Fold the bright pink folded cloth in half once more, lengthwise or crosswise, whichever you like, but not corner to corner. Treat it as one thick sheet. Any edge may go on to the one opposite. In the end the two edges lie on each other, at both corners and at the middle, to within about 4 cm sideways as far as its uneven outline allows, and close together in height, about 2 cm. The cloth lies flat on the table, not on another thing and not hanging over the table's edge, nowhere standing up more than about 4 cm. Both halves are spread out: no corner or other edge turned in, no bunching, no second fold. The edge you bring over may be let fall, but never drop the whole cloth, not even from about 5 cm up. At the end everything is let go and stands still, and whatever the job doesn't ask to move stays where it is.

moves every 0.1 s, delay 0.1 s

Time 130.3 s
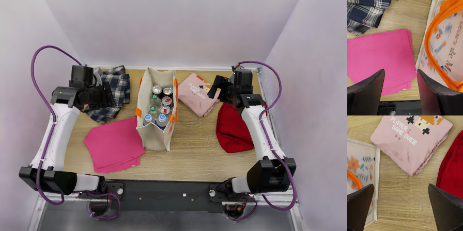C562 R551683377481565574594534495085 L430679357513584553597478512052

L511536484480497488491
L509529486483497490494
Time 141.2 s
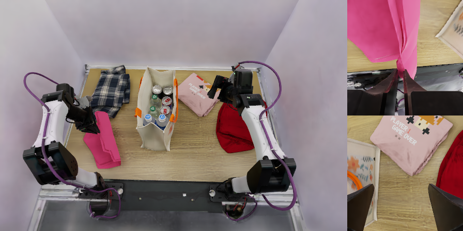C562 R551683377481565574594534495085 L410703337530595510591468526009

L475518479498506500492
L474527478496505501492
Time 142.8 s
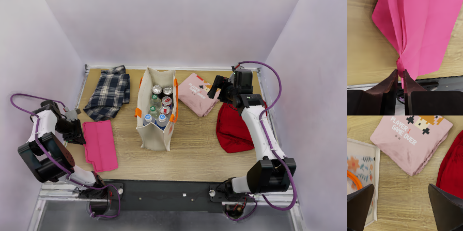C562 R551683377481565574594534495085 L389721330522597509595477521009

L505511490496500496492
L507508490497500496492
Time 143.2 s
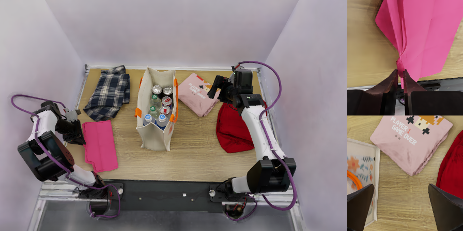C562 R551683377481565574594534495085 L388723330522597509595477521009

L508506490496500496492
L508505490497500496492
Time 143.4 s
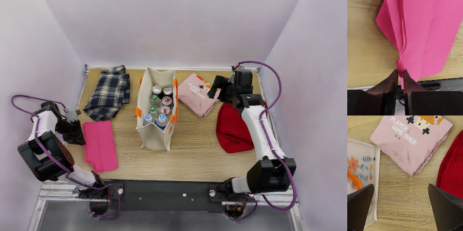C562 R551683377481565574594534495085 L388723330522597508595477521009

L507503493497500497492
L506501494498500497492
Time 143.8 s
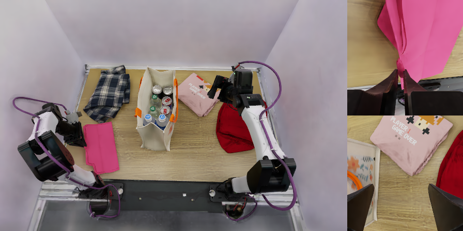C562 R551683377481565574594534495085 L389725328523597507595476522009

L503499498
L502499499
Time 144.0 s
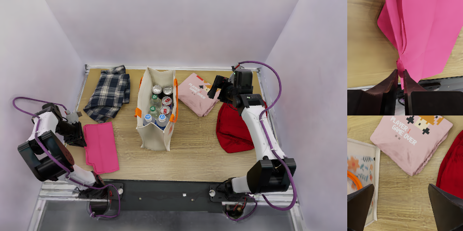C562 R551683377481565574594534495085 L389725328523597507595476522009

L502499499
hold
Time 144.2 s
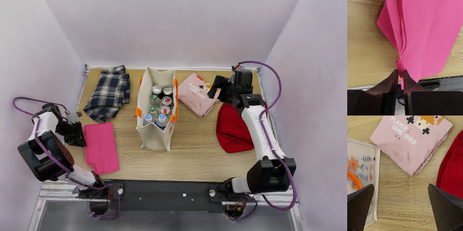C562 R551683377481565574594534495085 L390725328524597507594475522009

hold
hold
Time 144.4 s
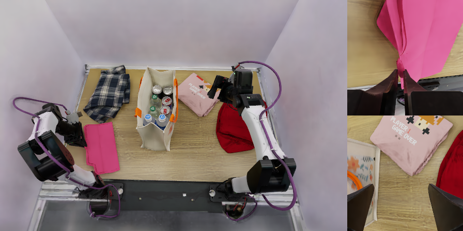C562 R551683377481565574594534495085 L390724328525597506594475522009

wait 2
L499500500500500501530
L499499500500500501530
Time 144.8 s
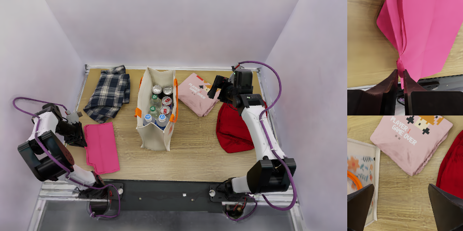C562 R551683377481565574594534495085 L390724328525597506594474522010

L499495500500500501540
L499490501500500501516
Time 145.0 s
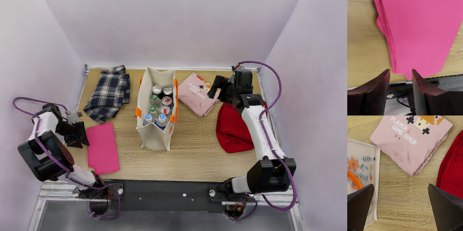C562 R551683377481565574594534495085 L390724328525597506594474522038

L497474505503499506521
L494458510506497512512
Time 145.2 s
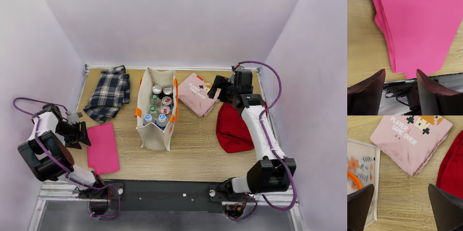C562 R551683377481565574594534495085 L391724327526596504594474522052

L491444516509495518520
L490435517511494522512
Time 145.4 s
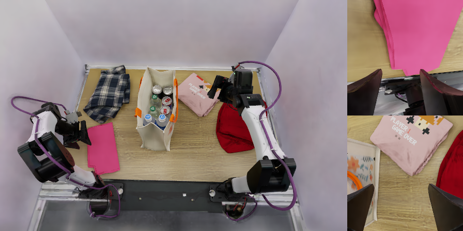C562 R551683377481565574594534495085 L390720327523597506594476522063

L491435515510493522520
L491439512508492521512
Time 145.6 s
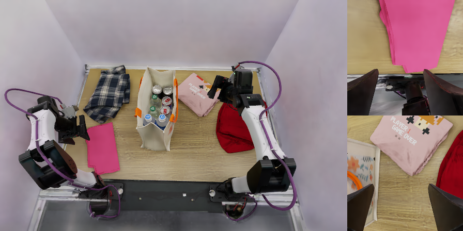C562 R551683377481565574594534495085 L390710330514598513596483522074

L491457508505492516509
L492474504503494511500
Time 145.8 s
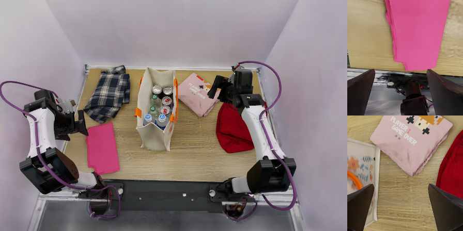C562 R551683377481565574594534495085 L390702332506598517597490523084

L493487501502495507500
L494491501502496506500
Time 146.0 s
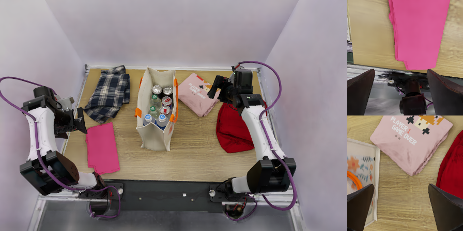C562 R551683377481565574594534495085 L390699332503598517597493524084

L494490504503497506500
L494490505503497506500
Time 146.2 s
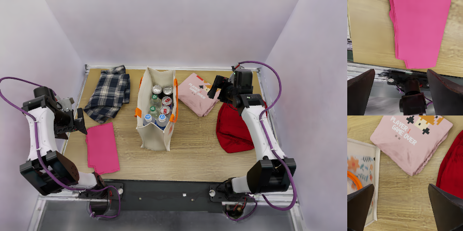C562 R551683377481565574594534495085 L390699331503599516596493525084

L494491505504498505500
L495492505504498504500
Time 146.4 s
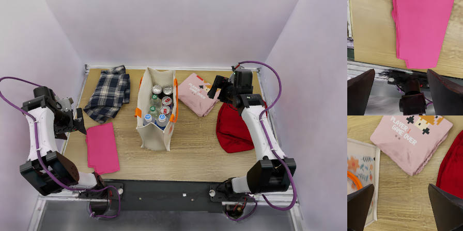C562 R551683377481565574594534495085 L389699331500599516596495527084

L497495504503499503500
L498497504
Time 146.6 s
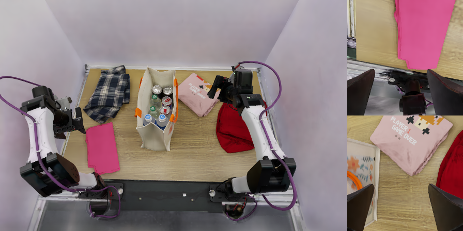C562 R551683377481565574594534495085 L388697331498598518596496528084

L499500504
L499501504
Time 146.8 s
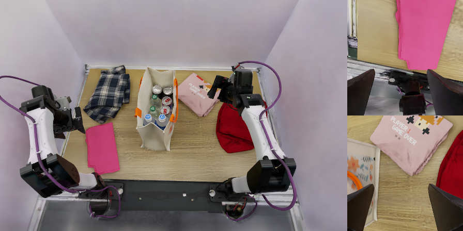C562 R551683377481565574594534495085 L388697332497598519596497529084

L499501503
L500501502
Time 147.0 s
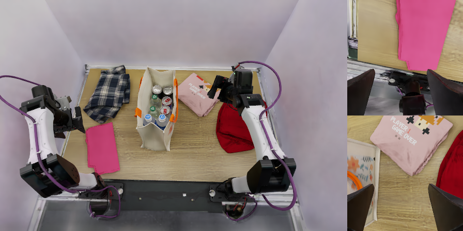C562 R551683377481565574594534495085 L388697332497598519596497529084

hold
hold
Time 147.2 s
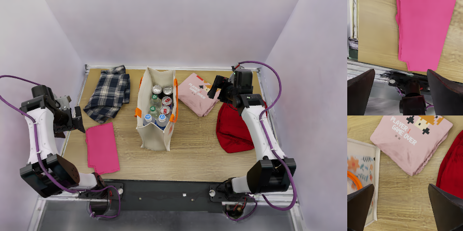C562 R551683377481565574594534495085 L388697332497598520596497529084

hold
hold
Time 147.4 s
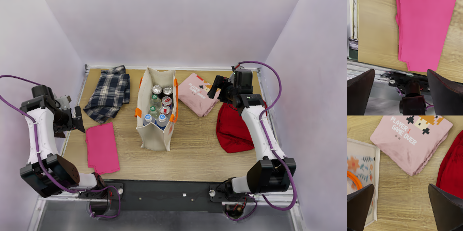C562 R551683377481565574594534495085 L388697333497598520596497528084

hold
hold
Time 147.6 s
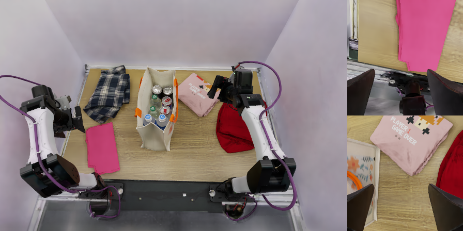C562 R551683377481565574594534495085 L388697333497598520596497528084

hold
hold
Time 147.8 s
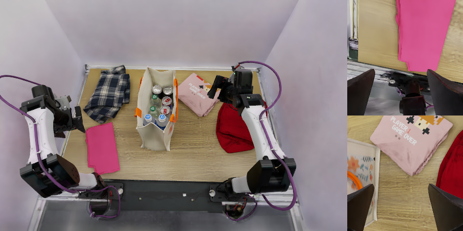C562 R551683377481565574594534495085 L388697333497598520596497528084

hold
hold
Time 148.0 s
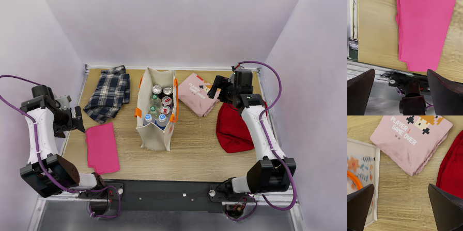C562 R551683377481565574594534495085 L388697333497598520596497528084

hold
hold
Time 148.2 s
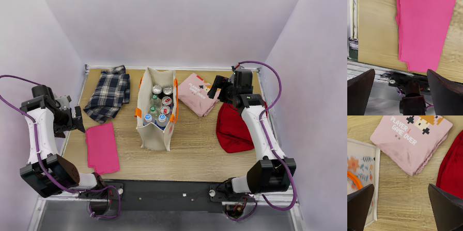C562 R551683377481565574594534495085 L388697333497598520596497528084

hold
hold
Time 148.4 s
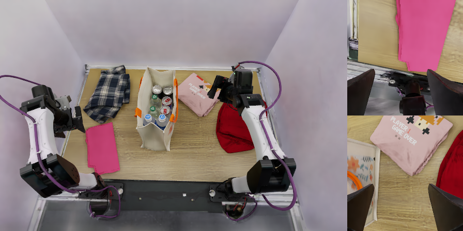C562 R551683377481565574594534495085 L388697333497598520596497528084

done
